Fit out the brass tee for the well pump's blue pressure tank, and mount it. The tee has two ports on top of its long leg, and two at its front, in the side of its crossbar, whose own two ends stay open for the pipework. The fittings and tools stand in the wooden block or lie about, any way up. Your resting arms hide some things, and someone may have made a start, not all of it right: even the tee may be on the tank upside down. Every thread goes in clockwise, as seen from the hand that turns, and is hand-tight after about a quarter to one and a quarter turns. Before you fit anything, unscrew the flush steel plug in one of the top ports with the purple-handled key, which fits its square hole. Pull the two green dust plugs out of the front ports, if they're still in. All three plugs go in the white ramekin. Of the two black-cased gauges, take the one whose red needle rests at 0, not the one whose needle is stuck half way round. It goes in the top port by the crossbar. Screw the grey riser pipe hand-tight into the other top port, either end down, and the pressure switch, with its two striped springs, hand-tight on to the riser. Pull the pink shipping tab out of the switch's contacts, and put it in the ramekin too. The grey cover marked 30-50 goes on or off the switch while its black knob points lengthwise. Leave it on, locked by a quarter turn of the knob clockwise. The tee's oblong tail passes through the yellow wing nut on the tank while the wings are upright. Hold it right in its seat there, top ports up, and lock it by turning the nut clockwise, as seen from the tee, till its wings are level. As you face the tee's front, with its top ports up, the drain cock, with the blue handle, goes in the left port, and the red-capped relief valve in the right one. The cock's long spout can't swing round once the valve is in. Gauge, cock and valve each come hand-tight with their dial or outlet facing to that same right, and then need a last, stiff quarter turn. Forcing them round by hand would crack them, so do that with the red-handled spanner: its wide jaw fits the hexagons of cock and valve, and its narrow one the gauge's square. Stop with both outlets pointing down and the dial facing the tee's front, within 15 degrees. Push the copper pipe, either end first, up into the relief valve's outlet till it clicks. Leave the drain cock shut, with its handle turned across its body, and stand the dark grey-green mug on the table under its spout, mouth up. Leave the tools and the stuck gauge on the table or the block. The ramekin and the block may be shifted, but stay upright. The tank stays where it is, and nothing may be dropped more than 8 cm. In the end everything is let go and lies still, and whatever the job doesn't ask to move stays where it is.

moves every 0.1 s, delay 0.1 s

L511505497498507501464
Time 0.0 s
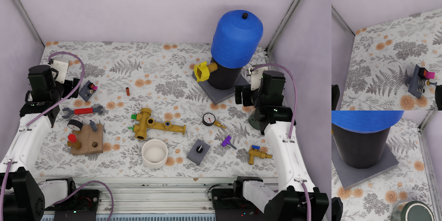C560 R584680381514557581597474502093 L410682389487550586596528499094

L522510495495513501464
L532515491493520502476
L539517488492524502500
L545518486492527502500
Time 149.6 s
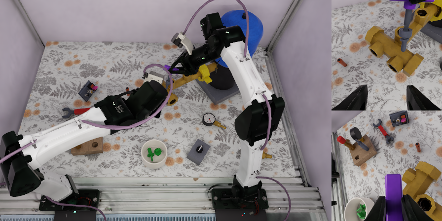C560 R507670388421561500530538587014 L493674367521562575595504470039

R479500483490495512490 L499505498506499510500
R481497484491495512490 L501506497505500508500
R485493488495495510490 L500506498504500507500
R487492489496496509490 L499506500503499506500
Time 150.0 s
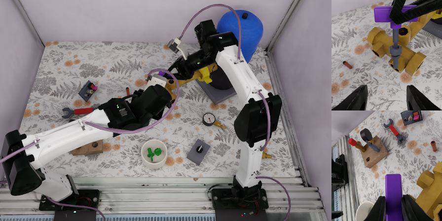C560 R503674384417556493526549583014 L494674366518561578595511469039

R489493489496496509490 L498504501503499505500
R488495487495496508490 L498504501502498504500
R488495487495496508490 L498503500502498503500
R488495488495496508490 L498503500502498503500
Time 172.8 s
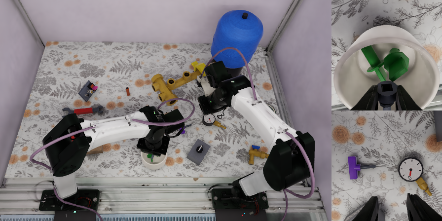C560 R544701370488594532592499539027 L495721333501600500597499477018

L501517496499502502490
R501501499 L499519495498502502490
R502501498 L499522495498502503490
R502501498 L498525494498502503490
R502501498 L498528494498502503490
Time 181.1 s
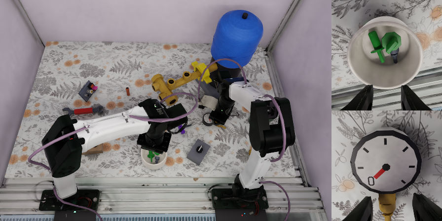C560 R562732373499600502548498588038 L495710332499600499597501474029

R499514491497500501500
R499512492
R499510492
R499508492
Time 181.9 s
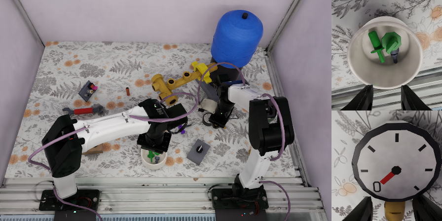C560 R562736371499600500548500588038 L495710332499600499597501474029

R499501499500500501461
R499500500500500501461
R500500499500500501477
R500500499500500500482
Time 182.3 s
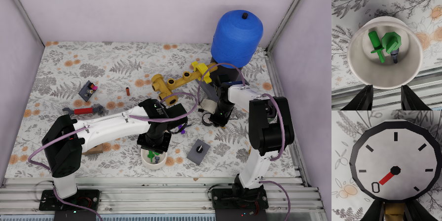C560 R561736371498600500548501588018 L495710332499600499597501474029

R499500499500500500482
R499500499500499500482
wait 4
R498495495498499502490 L491499495
R496489492497499503490 L482499491501499499500
R490483490497498507490 L470497485501499499500
R485477489498497509490 L465490482502499497500
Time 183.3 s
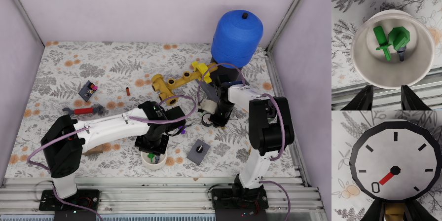C560 R561736370497600499547503588018 L491713330495600497597504474029

R485475491499497509490 L472486486503499496500
R480471492501497512490 L471488485502499496500
R476470490501496514490 L469493484
R474472489501495515490 L466497483501499499500
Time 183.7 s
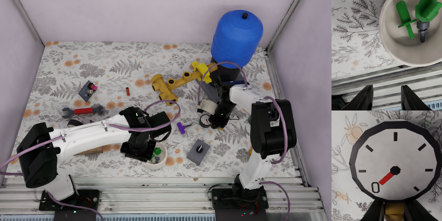C560 R557732367488599496545509589018 L481711324497600498597502474029

R468469486501493517490 L465495482
R462468482500492519490 L464494481
R465472484500493517490 L470495484
R463469484499493518490 L475496487501500499500
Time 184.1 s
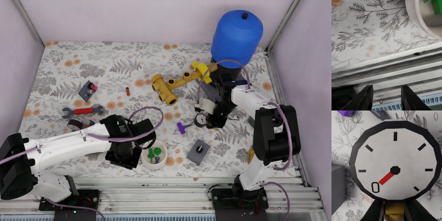C560 R550726364474597496539514591018 L470711318498600498597501474029

R461467484499493519490 L481497491502501498500
R465470486499493517490 L485500493501502498500
R461465487500492519490 L493496500503504495540
R459461489500492520490 L502491507505505491540
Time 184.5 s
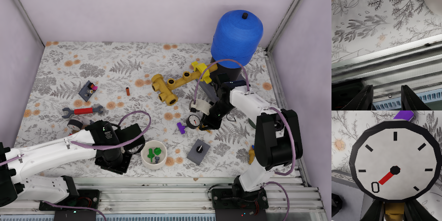C560 R541721359461592492532522592018 L464710314500600499596500473035

R462462492500493519490 L506491509505505491535
R459457494501493520490 L509489512507505488509
R458452497502493521490 L511487515508507485505
R460452498502493520490 L512487515508507485500
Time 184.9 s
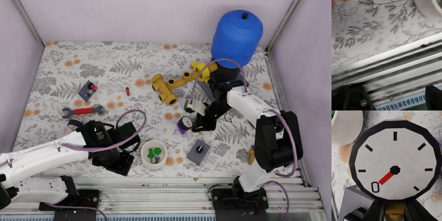C560 R532716355449585486523529593018 L464708316507600504595494468075

R457449498502492520490 L513484516509507482500
R457447498501492521490 L516482516510509481500
R460451498501492519490 L516484514509508482500
R459451498500492519490 L518481515510509480500
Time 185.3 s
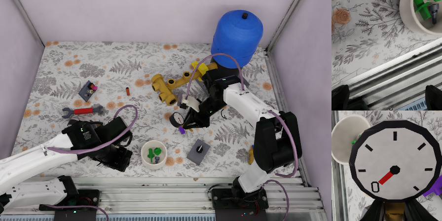C560 R522707354438576482512531594018 L465705321521597512591485462075

R459453498499492519490 L519480516510510479500
R462457499499492517490 L518482515509509481500
R461457500498492518490 L520478516510510479500
R460455500497492518490 L522476516511511478500
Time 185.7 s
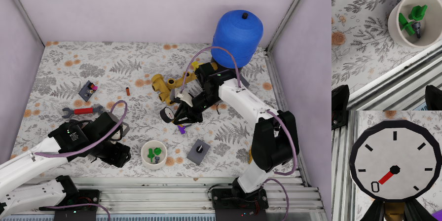C560 R512698354430567478500532595018 L467701325535592519586476455075

R464458500497493517490 L520478514510510479500
R464458500497493517490 L521474516512511477500
R467459499496493516490 L523470518514513475500
R474465500497495513490 L523466522516513472500
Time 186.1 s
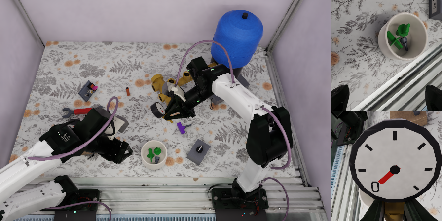C560 R503690355424558472490533594018 L469698329549584523579468448075

R481472499497496510490 L524463523518514471500
R489478497498498507490 L525460523520515470500
R491481498498499506490 L525457522522516470500
R491481499499499505490 L524454523523516469500
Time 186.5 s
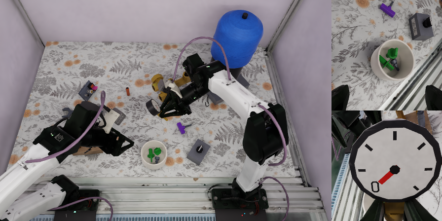C560 R500687355422553469486534593018 L472693336567569529568459440075

R491482499499499505490 L522451522524516469500
R493484499499499505490 L521449522525516469500
R495490499499499503490 L519449521525516470500
R498497499 L517454520524516472500
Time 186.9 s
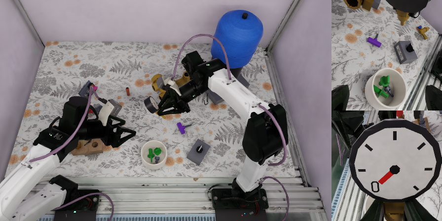C560 R498683355420550468484533593018 L475686343582546533554455428075

L515457518523515474500
L513459516521514475500
L512461513520514476500
L509465507517512481500
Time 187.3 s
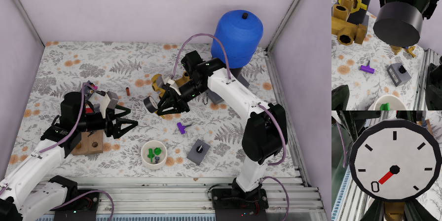C560 R497682354419549467483535592018 L478681351592524531539457418075

L507466504516511482500
L505466501516511484500
L504470501514510485500
L503478501510508489500
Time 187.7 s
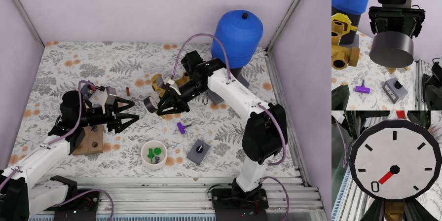C560 R497682354419549467483535592018 L480677354596508526527461412075

L502484499508506492500
L501488498505505494500
L500494499503505495500
L500496499502504496500
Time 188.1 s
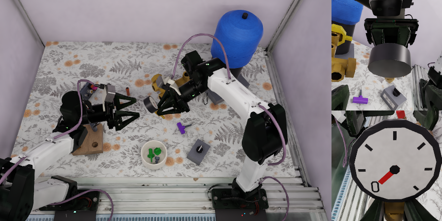C560 R497682354419549467483535592018 L481675355597501523522463410075

L499495499502503497500
L499492497503503498500
L499491497504503498500
L499492497503503498500
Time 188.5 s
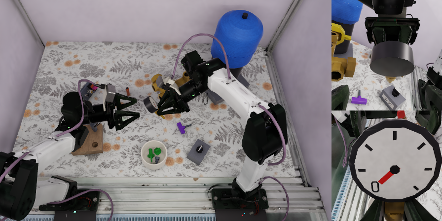C560 R497682354419549467483535592018 L481676356598500522520462410075

L499492497503502498500
L499493498503502499500
L499495499
L500497500
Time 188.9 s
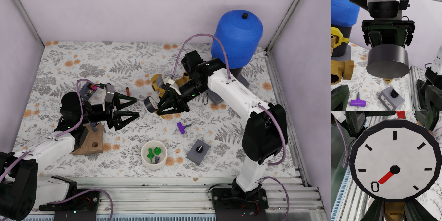C560 R497682354419549467483535592018 L481675355598499520518463409075

L500497500
L501497501
L501497501
L500497501
L500498501
L500497501
L500497501
L500498501
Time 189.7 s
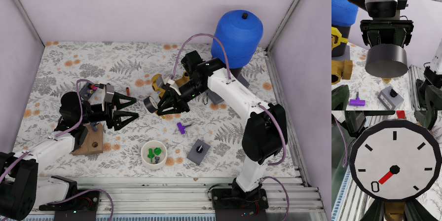C560 R497682354419549467483535592018 L481674355598499519517464408075

hold
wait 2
L502499500501500499500
L504497500503501498500
L507500501503501498500
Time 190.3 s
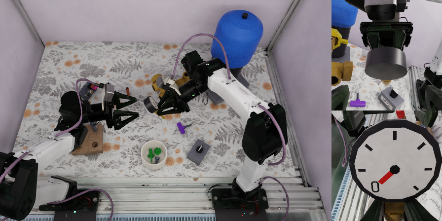C560 R497683354420549467483534592018 L481674355598498519517465408075

L509503503501500498500
L511504503
L514502502
L515500503
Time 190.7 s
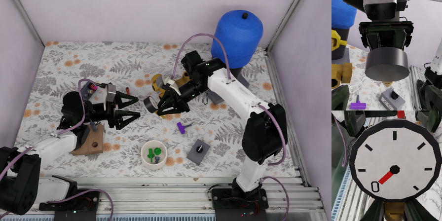C560 R497683354420549467483534592018 L483675355598497518516466408075

L515499506
L516498506
L516498506
L513499505
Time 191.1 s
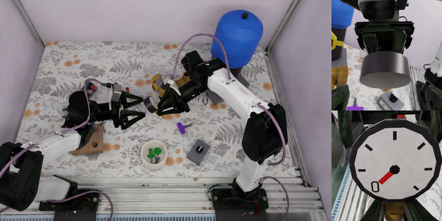C560 R497683354420549467483534592018 L487675356598497517515465408075

L512500505501499499500
L510500505
L511499504
L510498503
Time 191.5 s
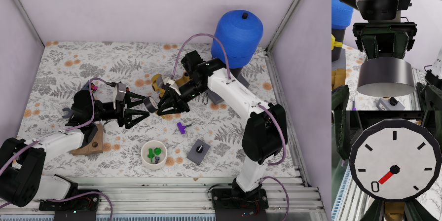C560 R497683354420549467483534592018 L490675356599497517515464408075

L510498502
L510499502
L508500502
L506500502
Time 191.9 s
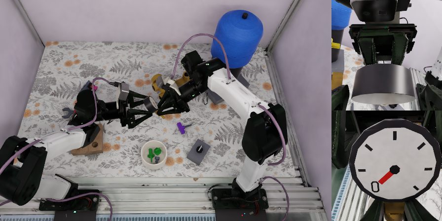C560 R497683354420549467483534592018 L492674356599497517514465408075

L503500503
L503500503
L503500502
L503500502
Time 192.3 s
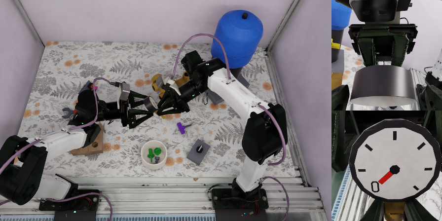C560 R497683354420549467483534592018 L493674357598497517515464408075

L503499502
L502498501
L501498500501500500460
L500499500501500500460
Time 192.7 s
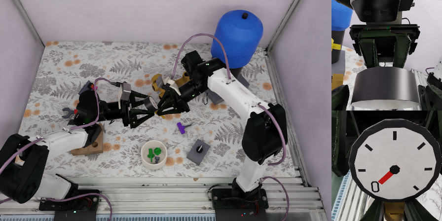C560 R497683354420549467483534592018 L493674357598496518516465408069

L500500500500501500460
L500500499500501500460
L500500499500501500460
L500500499500501500460
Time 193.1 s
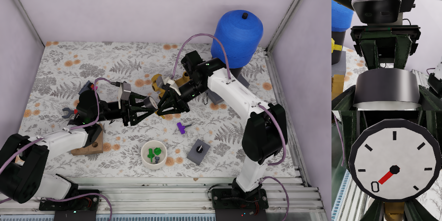C560 R497683354420549467483534592018 L493674357598496518516465408054

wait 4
R500500500500500500521
R500500500500500500521
R500499500500500500519
R500500500
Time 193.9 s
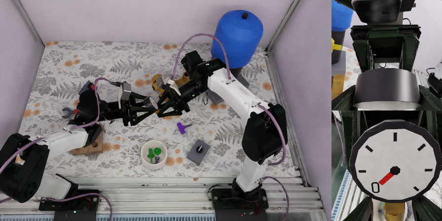C560 R497683354420549467483534592037 L493675357598496518516465408054

R500500500
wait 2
R509497497498499499500
R517494495496498498500
R523489500497499499500
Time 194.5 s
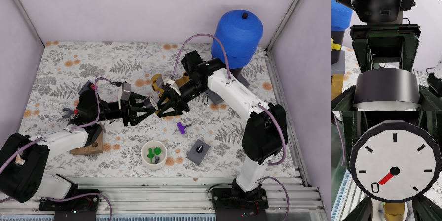C560 R498682354420550466483535592038 L494675357598497518515465407054

R527485507
R526486510499501501500
R523486508
R524484499499501501500
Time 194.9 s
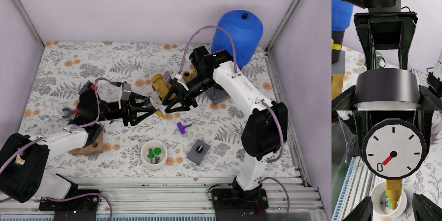C560 R504679357420550467484535592038 L494675357598497518515465407054

R526480493500502501500
R532474495504505502500
R537466497509507504500
R530468497510506504500
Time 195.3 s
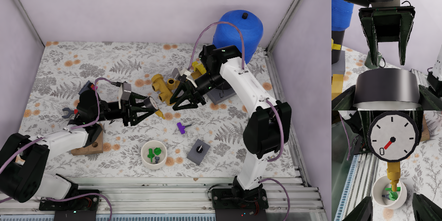C560 R511676358419550469487536592038 L494675357598497518515465407054

R532469501513506504500 L500507502497498503490
R532473507515507503500 L499515505495497505490
R529478508513506503500 L499517506494497506490
R534481512512509502500 L501516511495494509490
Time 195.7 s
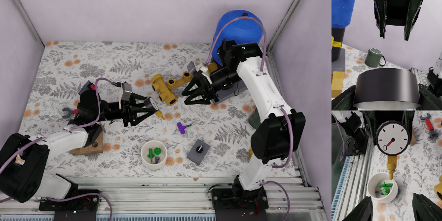C560 R520669361416550481493525597038 L494676357598499518516464408054

R536483513512510501500 L504513517495492512490
R532486512510509501500 L504510518497491511490
R536492513506511500500 L506505522498489514490
R537497513502513500500 L508504524499488518490
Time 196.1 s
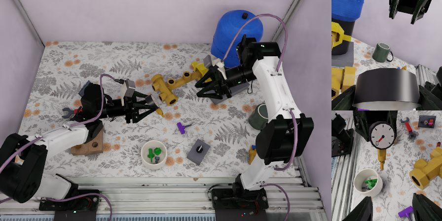C560 R530666367414550494503517598038 L494678362597507523524462410054

R529498508500510500500 L507503520499490516490
R526505507495511501500 L508500524501489518490
R522513505491511501500 L507505526500487520490
R518521507487511502500 L511502531500486523490
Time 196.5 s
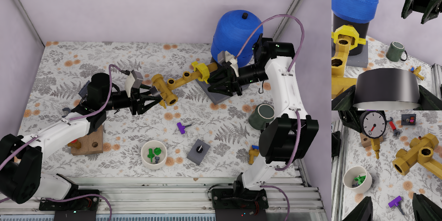C560 R539666371414550504515517598038 L497674369593518532536468412054

R516528509485511503500 L513501535500485525490
R511528514486511503500 L514505536499485525490
R506527518488510504500 L514508536499486525490
R504519514491509504500 L508514525498489520490
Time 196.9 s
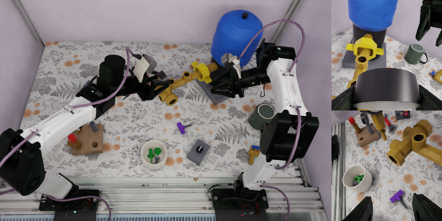C560 R543672374414550506523527594038 L503666379585530544550480416054

R499512515493510506500 L508511526499489519490
R495506515493512508500 L509509527499488520490
R489503517491515511500 L513504530500488519490
R486499518491517513500 L514504529501489518490
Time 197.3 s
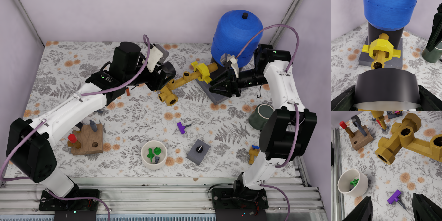C560 R543678378414549510530535589038 L508663387575542552560489421054

R482494516491517515500 L507515520500491515490
R479489516492517516500 L503521514498493513490
R479488515492517517500 L499522507498495510490
R480489514491518517500 L499516504498497507490
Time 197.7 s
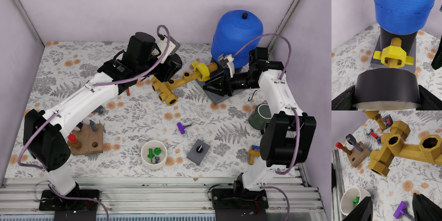C560 R539681382412543519540548578038 L511663393566548558567497426054

R480491510490517517500 L500511502499499505490
R481492508490515516500 L501507502500499503490
R486490506494511512500 L502507502
R488491507495510510500 L502507502
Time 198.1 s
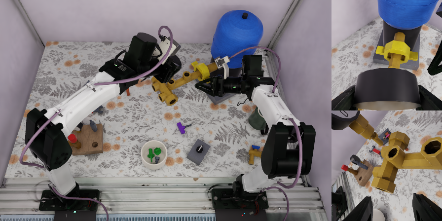C560 R533682383410535527544563564038 L511664394564551558568499427054

R490493506496510509500 L502507501
R491496504496510508500 L502505501
R494496503497509506500 L501503500
R496495504499508504500 L500500500
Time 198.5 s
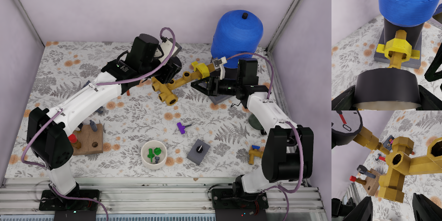C560 R529683384410530531543572555038 L511666394562552558568500427054

R496496503500507503500
R495499500499506503500
R496501499499505502500
R498499500501505501500
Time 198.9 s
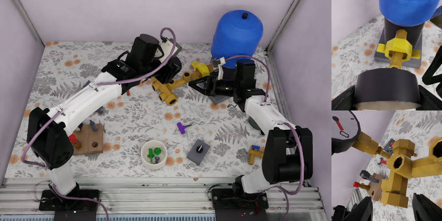C560 R527684384410528533542576549038 L511666394562552558568500427054

R501497501503504501500
R501496500504503500500
R502496500504503500500
R502496499504503500500
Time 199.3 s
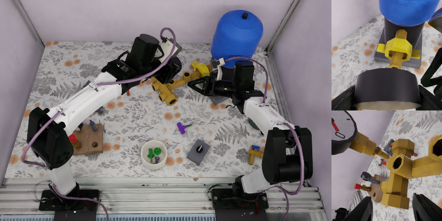C560 R526684384410528534542578547038 L511666394562552558568500427054

R502496499504502500500
R501496499503502499500
R501497501
hold
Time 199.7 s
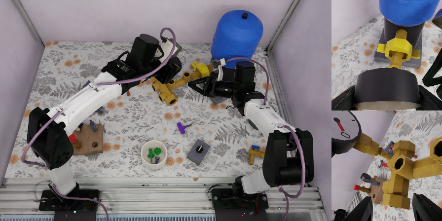C560 R527683384411527536543576548038 L511666394562552558568500427054

hold
hold
hold
hold
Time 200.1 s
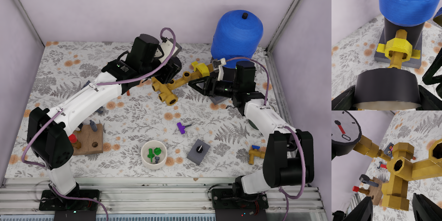C560 R527683384411527537544576548038 L511666394562552558568500427054

L498500501501500498490
L496500503502501496490
L495504503502501496490
L494509501501501496490
L494508499501501497490
L494504500502500497490
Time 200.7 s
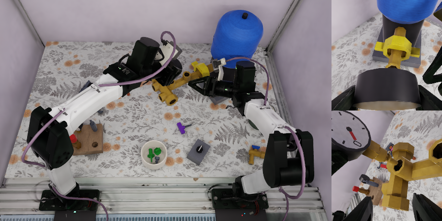C560 R527683384411527537544576548038 L512670394563552557567499426054

L494501500503500497490
L494500500503500497490
L493497499502500497490
L493496499502500497490
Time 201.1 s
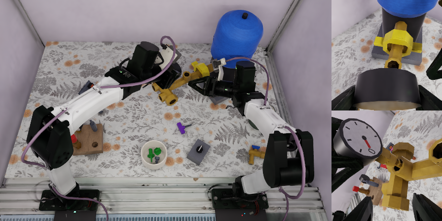C560 R527683384411527537544576548038 L512674394563552557567499426054

L494499499
L494500499
L494502500
L494503500
